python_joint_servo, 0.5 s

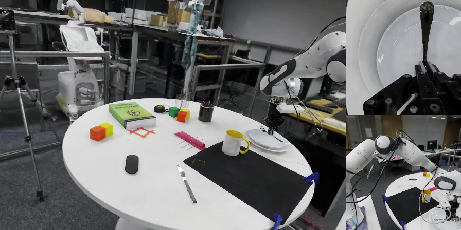R joints 0 51 -37 -90 33 124 -22, 581 -336 64, -9 2 -100, 44 90 -2, 6. Camera 161 846 547, 65 -66 -38, -66 -74 13
arm.servo_j([0.005, 0.897, -0.639, -1.569, 0.579, 2.167, -0.380])
arm.gripper.move(0.006)

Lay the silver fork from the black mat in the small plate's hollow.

arm.servo_j([-0.034, 0.944, -0.600, -1.532, 0.622, 2.210, -0.399])
arm.gripper.move(0.034)
